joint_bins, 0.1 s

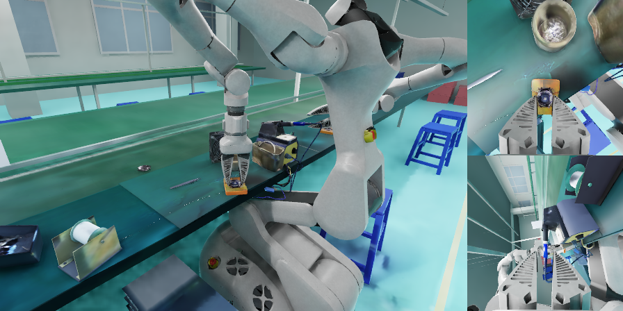R joints -163 -35 58 -129 117 -66 40, 153 -182 188, 47 87 -14, -22 -4 -97, 40. L joints -70 48 159 -150 -142 31 41, 228 186 29, 0 0 -100, -62 -79 0, 39. Camera -287 745 462, 62 -67 -40, -73 -69 1

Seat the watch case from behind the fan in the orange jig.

128 128 128 128 128 128 128 87 129 130 127 128 128 130 130 71
